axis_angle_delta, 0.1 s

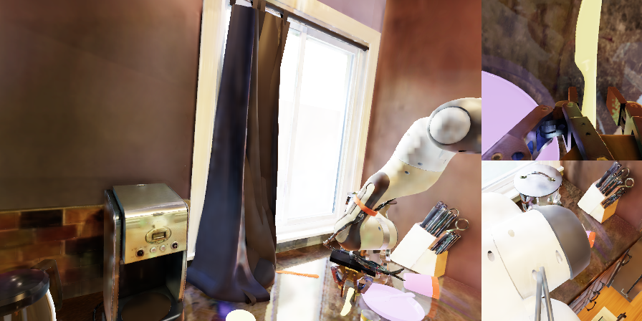R 480 -162 12, 0 -1 -100, 93 37 0, 35. Camera 50 619 538, 84 -54 -10, -54 -84 8

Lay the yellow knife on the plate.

rotation: 0.87 -0.23 0.44 0.1; gripper: 3.1
